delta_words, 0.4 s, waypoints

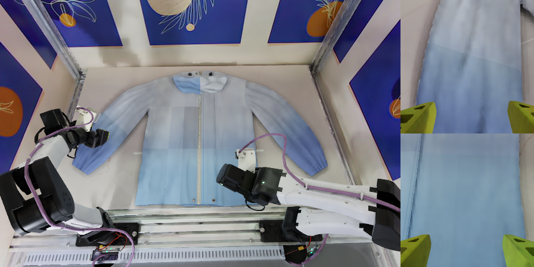R 133 768 297, -2 80 60, 100 0 4, 58. L -400 764 469, 20 71 68, 93 8 -36, 59. Camera 857, -1 86 51, 100 1 0

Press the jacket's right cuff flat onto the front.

R right 42 up 13 away 35 tipaway 2 ccw 6 tipleft 1 open 1 L right 9 down 9 near 3 tipnear 2 cw 1 tipright 4
